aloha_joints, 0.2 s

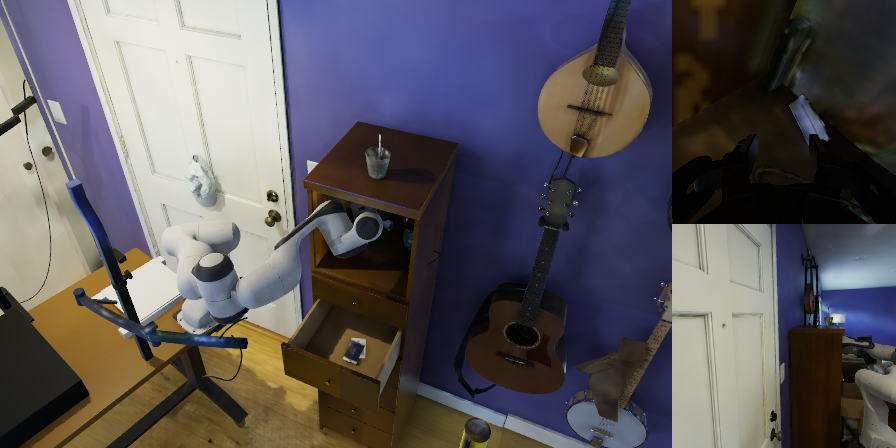R joints 49 -80 -83 -120 -35 125 -130, 371 455 -283, -44 67 -59, 59 72 37, 46. Camera 1179 -681 856, -50 59 -64, 77 64 -1
[0.850, -1.389, -1.456, -2.097, -0.610, 2.186, -2.272, 0.54]

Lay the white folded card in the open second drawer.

[0.962, -1.383, -1.467, -2.023, -0.611, 2.166, -2.303, 0.54]
